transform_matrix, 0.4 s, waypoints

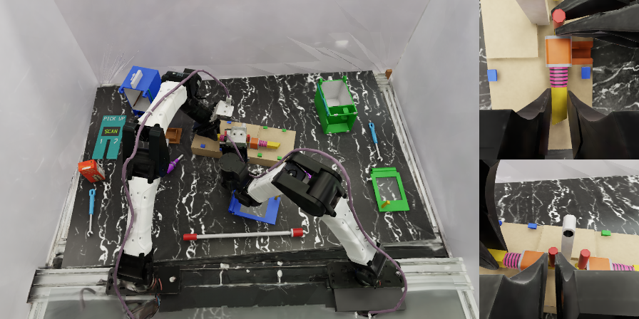R 420 34 95, 99 -11 -1, -11 -99 1, 9. L 444 104 77, -17 -66 -74, -97 23 2, 16. Camera -184 18 967, 51 1 -86, -2 -100 -3
right matrix: 0.016 -0.108 0.994 0.420 0.010 -0.994 -0.108 0.034 1.000 0.012 -0.014 0.095; gripper: 0.009
left matrix: -0.159 -0.973 -0.168 0.444 -0.719 0.230 -0.655 0.104 0.676 0.016 -0.736 0.077; gripper: 0.016

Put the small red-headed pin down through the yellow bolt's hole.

right matrix: 0.025 -0.109 0.994 0.420 0.004 -0.994 -0.109 0.034 1.000 0.007 -0.024 0.094; gripper: 0.024
left matrix: -0.158 -0.973 -0.167 0.444 -0.718 0.230 -0.657 0.104 0.678 0.016 -0.735 0.077; gripper: 0.000
